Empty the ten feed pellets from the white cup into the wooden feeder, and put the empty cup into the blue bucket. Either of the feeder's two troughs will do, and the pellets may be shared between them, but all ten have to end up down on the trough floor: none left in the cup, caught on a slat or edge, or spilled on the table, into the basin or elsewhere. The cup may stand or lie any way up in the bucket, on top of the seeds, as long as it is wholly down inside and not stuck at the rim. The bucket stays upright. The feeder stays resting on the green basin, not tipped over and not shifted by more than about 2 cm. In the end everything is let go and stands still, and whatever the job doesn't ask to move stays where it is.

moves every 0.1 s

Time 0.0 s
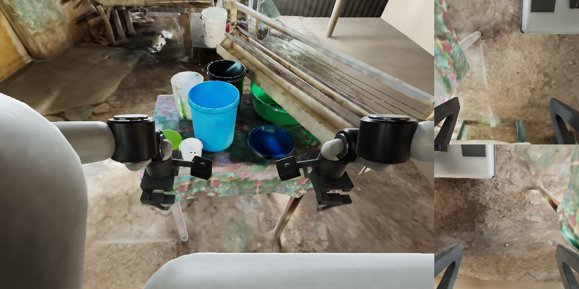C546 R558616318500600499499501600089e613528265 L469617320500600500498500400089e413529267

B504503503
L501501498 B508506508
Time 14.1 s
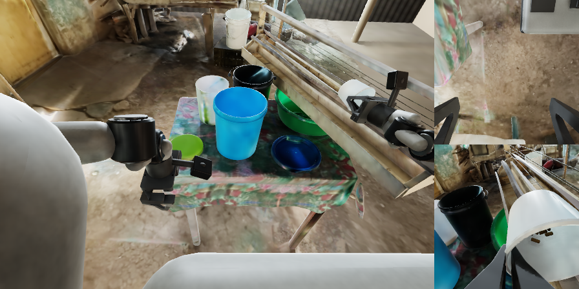C547 R602591383474514596595522522004e611530272 L472616318500600500498500400089e416528266

R500504492517499506496
R501505492516500505496
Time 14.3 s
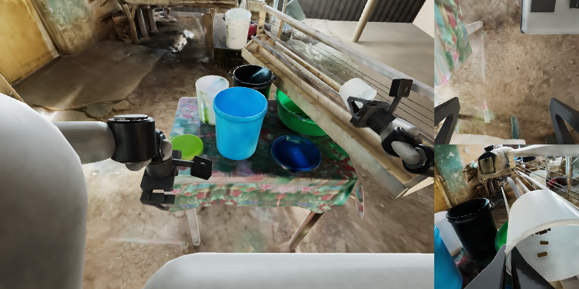C547 R602591382473500596594522526004e612535272 L472616318500600500498500400089e416528266

R502506493515501505496
R499505493514500505496
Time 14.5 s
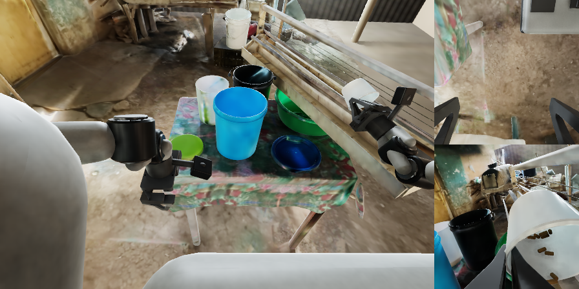C547 R603591381474489596593522528004e612540273 L472616318500600500498500400089e416528266

R500505493513500505496
R500506494511500504496
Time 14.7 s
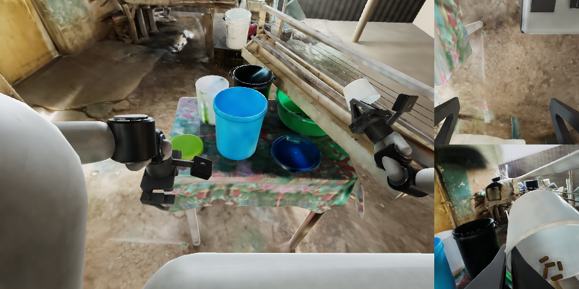C547 R603591379474479594593522530004e611545273 L472616318500600500498500400089e416528266

R500506496509500503496
R499505497507500503496
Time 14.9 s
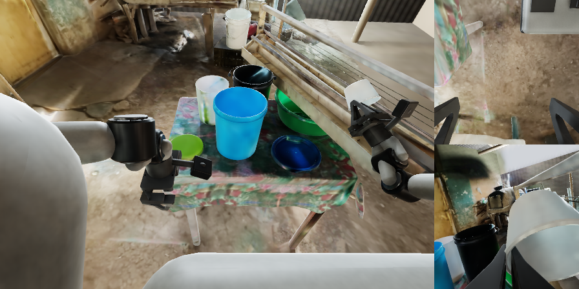C547 R603591379475472593592522532004e611549274 L472616318500600500498500400089e416528266

R500504497506500503496
R500504497506500502496
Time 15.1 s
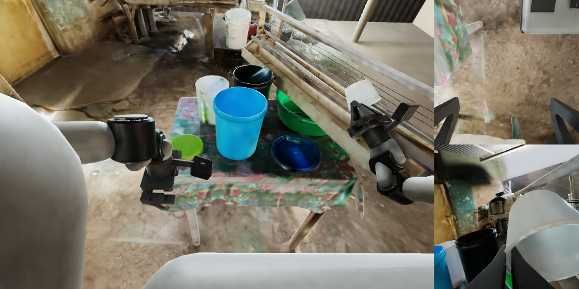C547 R603591378475467591592521533004e610552274 L472616318500600500498500400089e416528266

R500504496506500502496
R498501499500500501496
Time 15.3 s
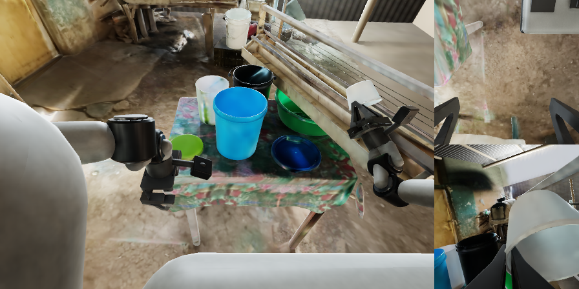C547 R603591378476464590592521533004e610554274 L472616318500600500498500400089e416528266

R496498502493500499496
R496488506486500496496
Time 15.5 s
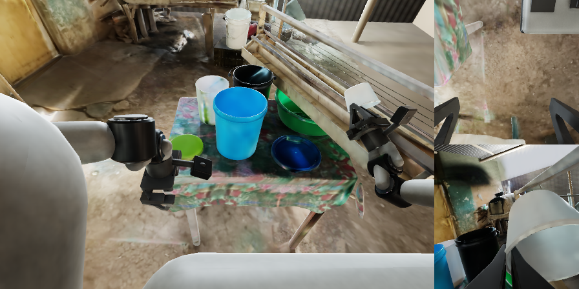C547 R602593378476472593592523531004e610551274 L472616318500600500498500400089e416528266

R496479509484500495496e510455491
R496475509483500494496e509453488
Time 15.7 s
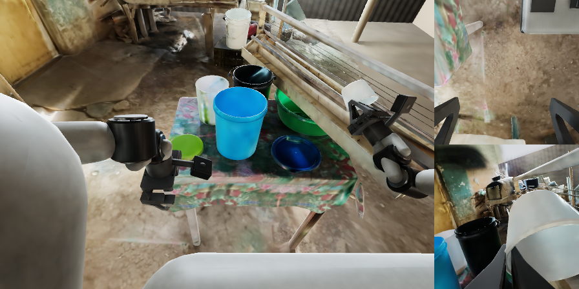C547 R601590379474484595593524529004e612542272 L472616318500600500498500400089e416528266

R494478508483499493496
R487484506483497492496
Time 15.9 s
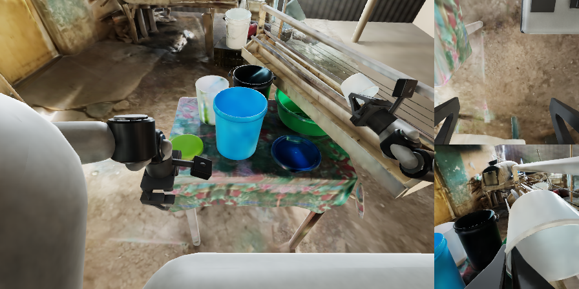C547 R600586381473497596594522527004e613533270 L472616318500600500498500400089e416528266

R481486507483495492496
R471489507484492492496
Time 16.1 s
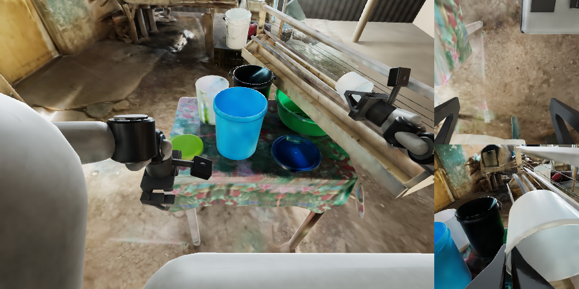C547 R595585382469511594594521528004e612527269 L472616318500600500498500400089e416528266

R467490507486491492496
R463496506487490492496
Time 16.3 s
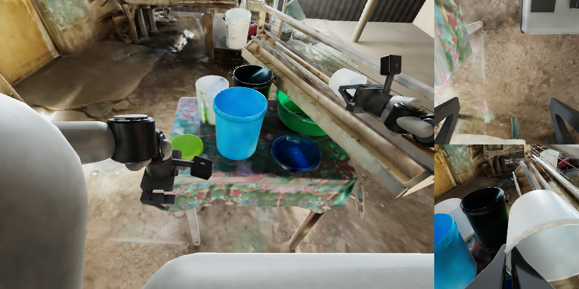C547 R590583383465522591593519532004e611523269 L472616318500600500498500400089e416528266

R457500505487488492496
R468499503492491495496
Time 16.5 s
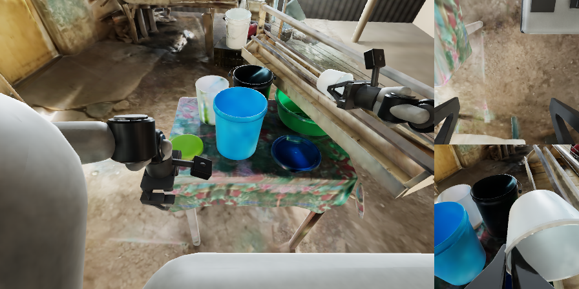C547 R582583385459530586591517538004e610520270 L472616318500600500498500400089e416528266

R470498503492492495496
R467502503489490493496
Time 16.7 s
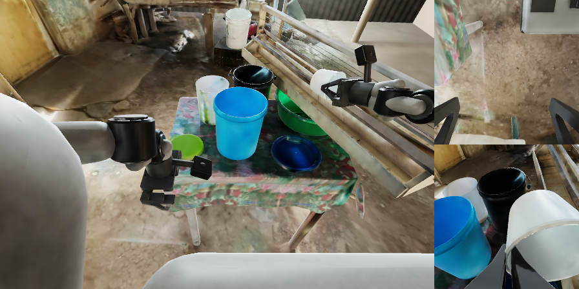C547 R578584384456538581590517541004e608519272 L472616318500600500498500400089e416528266

R471500504492491495496
R470497505493491495496
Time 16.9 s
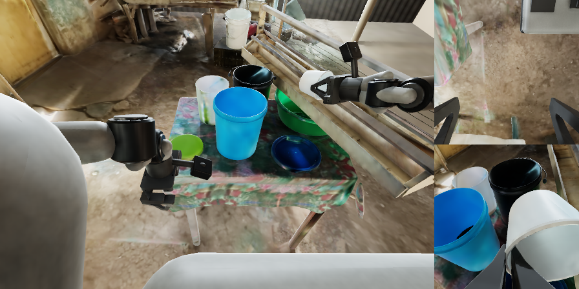C547 R571584385452544576587516546004e606517274 L472616318500600500498500400089e416528266

R469501504490490493496
R473499504492492495496e491499512
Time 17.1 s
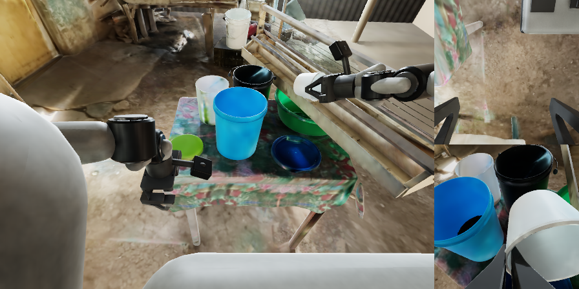C547 R567584386450551570585516550004e604516276 L472616318500600500498500400089e416528266

R467495505493491495496e489499514
R467501503490490493496
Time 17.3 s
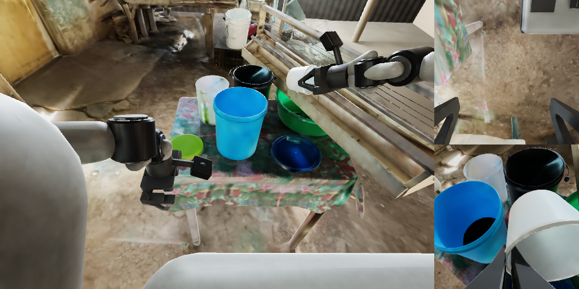C547 R561582387448556565583515554004e602516279 L472616318500600500498500400089e416528266

R471506500491492494496
R469501503492491495496
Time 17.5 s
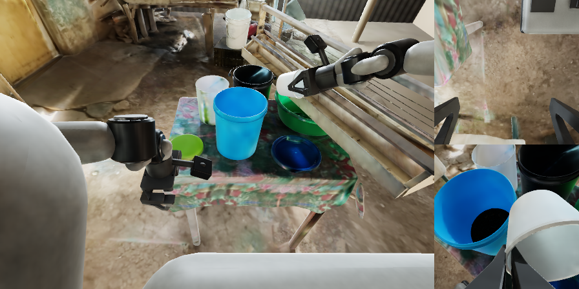C547 R555585387446562557580516558004e598516283 L472616318500600500498500400089e416528266

R467498505490490493496
R473497504492492495496
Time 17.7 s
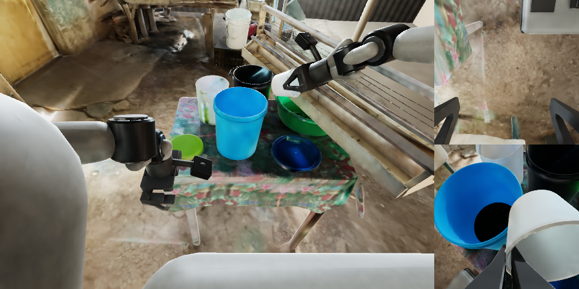C547 R551584388446568550577516561004e594515286 L472616318500600500498500400089e416528266

R465497502492491495496
R466502502489490493496
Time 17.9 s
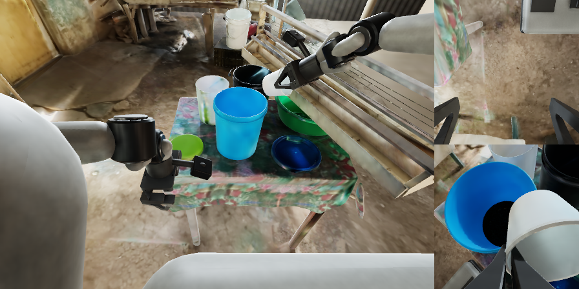C547 R546585389446573542574518564004e589515290 L472616318500600500498500400089e417528266

R474500504492492495496
R465497503493491495496
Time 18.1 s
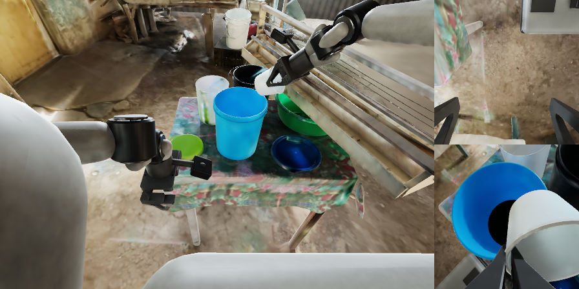C547 R540584390446577535571519568004e583515294 L472616318500600500498500400089e417528266

R465501502489490493496
R472500502492492495496
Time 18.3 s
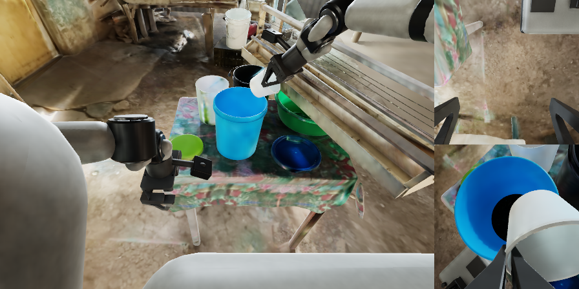C547 R535584391448581527568520571004e575515297 L472616318500600500498500400089e417528266

R465498500493491496496
R471501500491492494496
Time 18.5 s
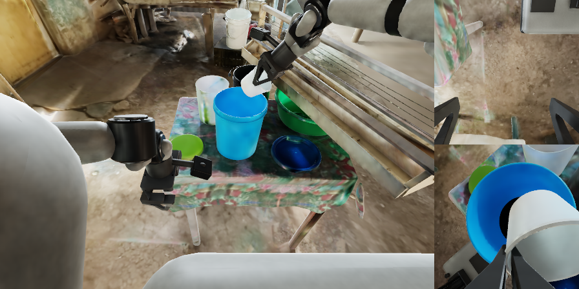C547 R531584391449584520565522573004e566516300 L472616318500600500498500400089e417528266

R472500502492493494496
R474501498495494498496e462505506
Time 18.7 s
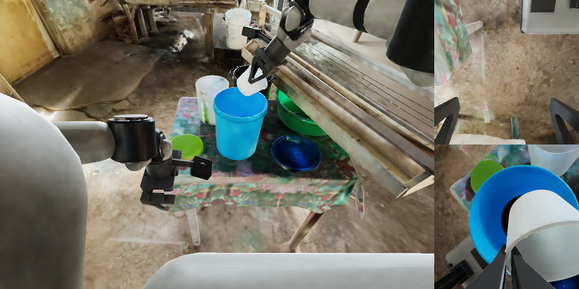C547 R526583392451586514562522575004e556517302 L472616318500600500498500400089e417528266

R478502497495495498496
R487504499495496497496
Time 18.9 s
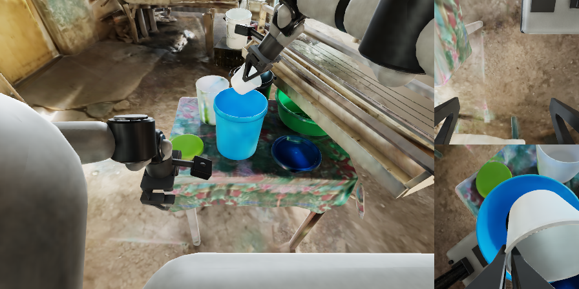C547 R524582393453587511560523577004e551517303 L472616318500600500498500400089e417528266

R486506497494497497496
R482505497495496499496
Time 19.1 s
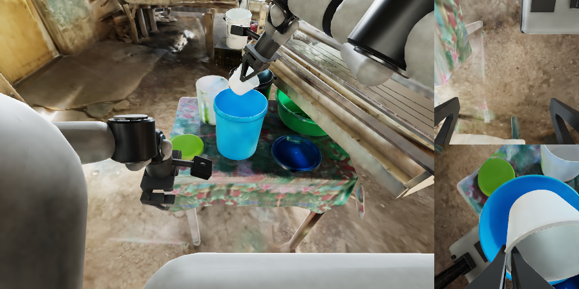C547 R521582393453588508559525577004e550519304 L472616318500600500498500400089e417528266

R488505498496497498496
R492505498497498498496
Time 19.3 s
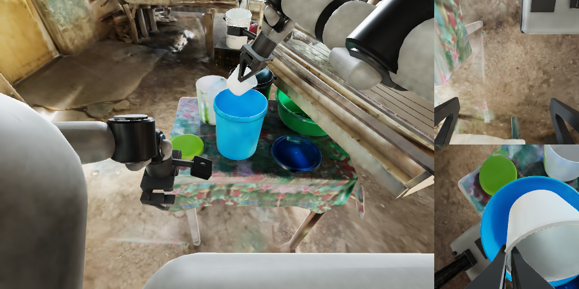C547 R520583393455589505558525578004e551522306 L472616318500600500498500400089e417528266

R490504498497498499496
R489501498498498499496
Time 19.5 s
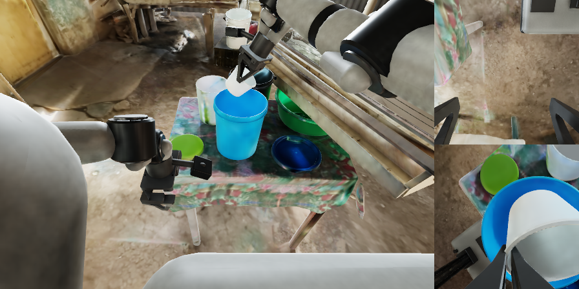C547 R519583393456590503557526578004e550525307 L472616318500600500498500400089e417528266

R489501498498498499496
R489501498498498499496
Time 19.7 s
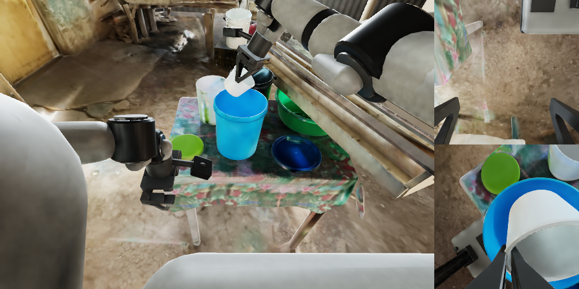C547 R518583393457590502557526578004e549527307 L472616318500600500498500400089e417528266

R491501498
R493501498
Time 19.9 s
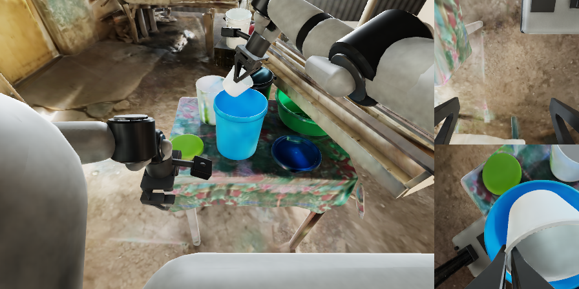C547 R517583393456590501556526579004e548528308 L472616318500600500498500400089e417528266

R497500499
R497500499
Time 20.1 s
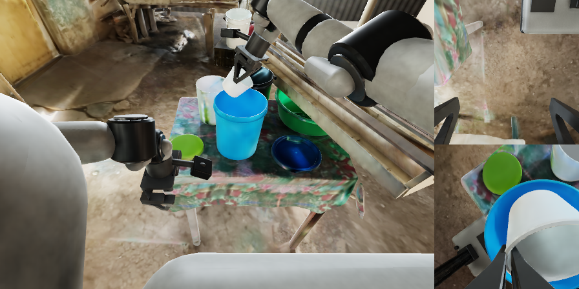C547 R517584393457590501556526579004e548528308 L472616318500600500498500400089e417528266

R496499499
R497499500
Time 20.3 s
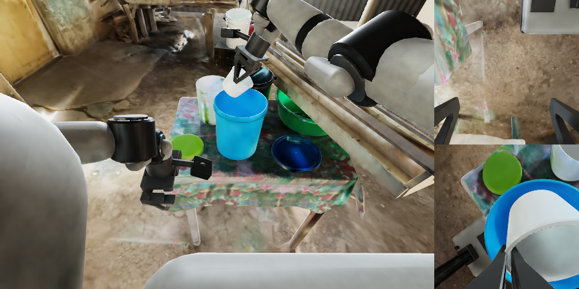C547 R517584393457590501556526578004e548528308 L472616318500600500498500400089e417528266

R497499500
R498499499
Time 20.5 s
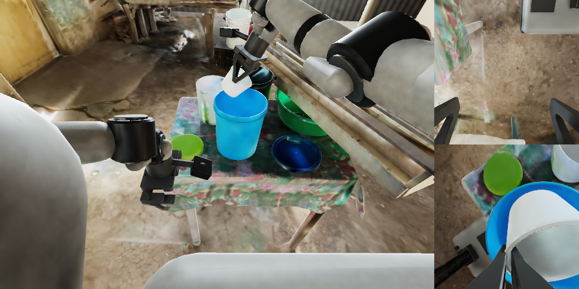C547 R516583393456590501556527579004e548528308 L472616318500600500498500400089e417528266

hold
hold
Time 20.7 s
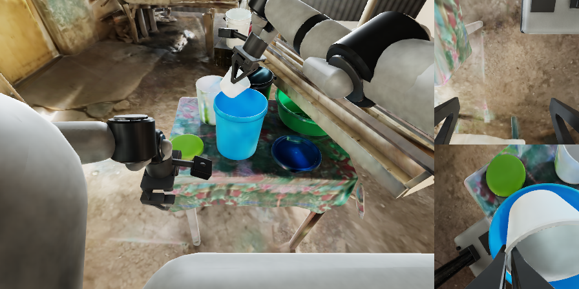C547 R515584392456590500555528579004e548528308 L472616318500600500498500400089e417528266

R503500501
R502500501
R502499501
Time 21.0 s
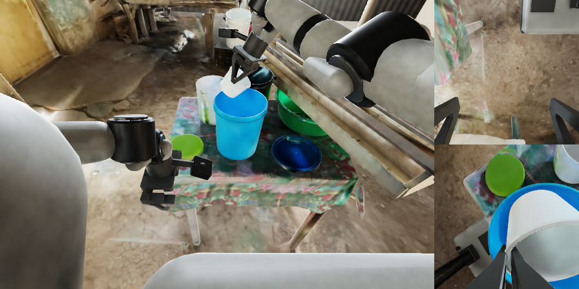C547 R515584392456590500555527579004e548528308 L472616318500600500498500400089e417528266

hold
hold
